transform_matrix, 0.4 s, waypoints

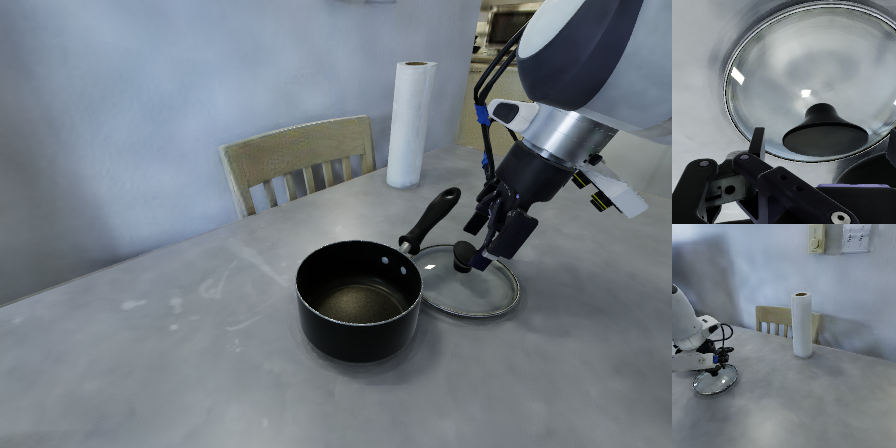R 555 41 65, 28 20 -94, -58 82 0, 88. Camera 383 450 356, 65 -55 -52, -65 -76 -2
matrix: -0.768 -0.576 0.279 0.555 -0.539 0.818 0.201 0.041 -0.344 0.004 -0.939 0.065; gripper: 0.088

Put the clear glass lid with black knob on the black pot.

matrix: -0.764 -0.580 0.282 0.563 -0.545 0.815 0.198 0.046 -0.345 -0.002 -0.939 0.048
